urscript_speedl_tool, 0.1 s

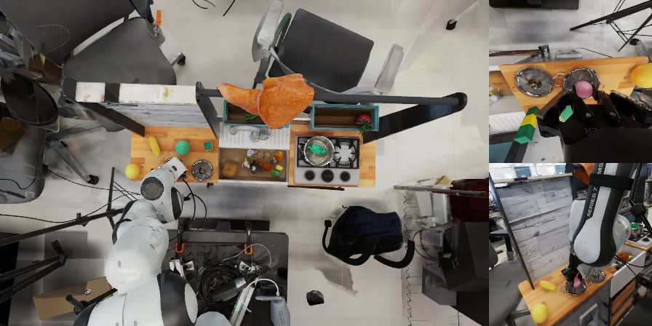R -302 1073 29, -10 98 20, -99 -11 4, 41. Camera 1123, 1 100 5, 100 -1 0

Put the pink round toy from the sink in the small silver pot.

speedl(in_tool([0.006, -0.001, 0.016, 0.00, 0.00, 0.00]), a=5)
rq_move(250)
